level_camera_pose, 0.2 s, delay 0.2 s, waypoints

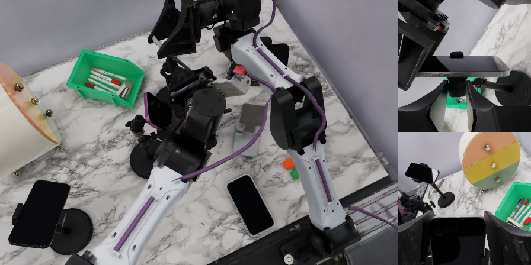R -84 579 414, -92 -6 -40, -38 44 81, 71. L -28 618 362, -6 20 98, 62 78 -12, 24. Camera 853, 1 94 34, 100 -1 0
R479645353408494460462544581071 L493654341494520598562578488024

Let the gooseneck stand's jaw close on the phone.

R480649360406489468466536587030 L498648335497516599563577490000
